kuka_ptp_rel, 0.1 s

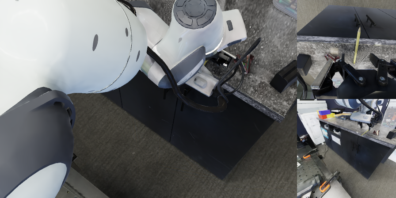R joints -2 40 2 -101 8 168 -16, 767 -5 54, 42 6 -90, -11 99 1, 69. Camera 292 -200 733, 36 30 -88, 64 -77 0

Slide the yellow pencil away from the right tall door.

PTP_REL {A1 0.23, A2 -0.10, A3 -0.06, A4 -0.31, A5 0.00, A6 0.34, A7 0.06}
GRIP(68.3)
